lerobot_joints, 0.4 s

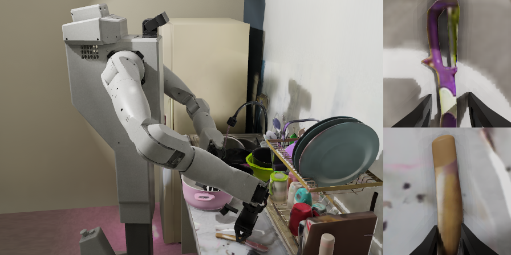R joints -53 -65 87 81 27 49 58, 463 -442 19, -26 8 -96, 36 93 -2, 24. L joints 46 17 -89 -92 -29 36 74, 368 -140 17, -8 -8 -99, -76 65 1, 39. Torso joints -62. Base. Head 0 62. Camera 309 -1657 906, -2 94 -34, 100 2 0
{"right_j1.pos": -52.5, "right_j2.pos": -64.8, "right_j3.pos": 87.0, "right_j4.pos": 80.7, "right_j5.pos": 27.4, "right_j6.pos": 49.5, "right_j7.pos": 57.9, "right_grip.pos": 27, "left_j1.pos": 45.6, "left_j2.pos": 16.7, "left_j3.pos": -88.8, "left_j4.pos": -91.6, "left_j5.pos": -29.1, "left_j6.pos": 36.0, "left_j7.pos": 74.1, "left_grip.pos": 44, "t1.pos": -61.8, "forward.pos": 0.0, "left.pos": 0.0, "turn_left.pos": 0.0, "pan.pos": 0.0, "tilt.pos": 62.4}

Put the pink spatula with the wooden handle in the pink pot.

{"right_j1.pos": -52.5, "right_j2.pos": -64.8, "right_j3.pos": 87.0, "right_j4.pos": 80.7, "right_j5.pos": 27.4, "right_j6.pos": 49.5, "right_j7.pos": 57.9, "right_grip.pos": 0, "left_j1.pos": 46.0, "left_j2.pos": 16.7, "left_j3.pos": -88.6, "left_j4.pos": -92.7, "left_j5.pos": -29.1, "left_j6.pos": 36.5, "left_j7.pos": 75.0, "left_grip.pos": 45, "t1.pos": -61.8, "forward.pos": 0.0, "left.pos": 0.0, "turn_left.pos": 0.0, "pan.pos": 0.0, "tilt.pos": 62.4}
